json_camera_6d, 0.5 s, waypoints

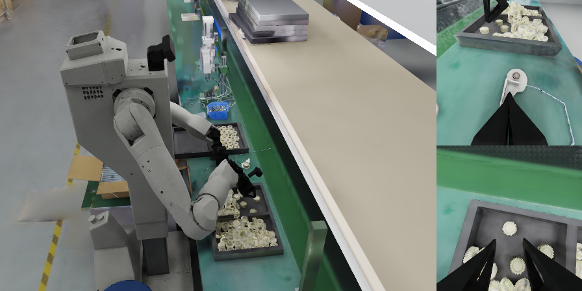R 160 228 1864, 53 59 62, 31 54 -78, 46. L 26 136 2071, 22 90 -39, -97 14 -22, 0. Camera 1299, 0 -83 -56
{"right": {"position": [0.160, 0.228, 1.864], "rotation": [0.791, -0.604, -0.100, 0.313, 0.540, -0.782], "gripper": 0.046}, "left": {"position": [0.026, 0.136, 2.071], "rotation": [0.142, -0.423, -0.895, -0.965, 0.141, -0.220], "gripper": 0.000}}

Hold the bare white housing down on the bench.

{"right": {"position": [0.174, 0.235, 1.874], "rotation": [0.786, -0.608, -0.113, 0.305, 0.540, -0.785], "gripper": 0.047}, "left": {"position": [0.026, 0.136, 2.071], "rotation": [0.140, -0.423, -0.895, -0.966, 0.139, -0.217], "gripper": 0.000}}
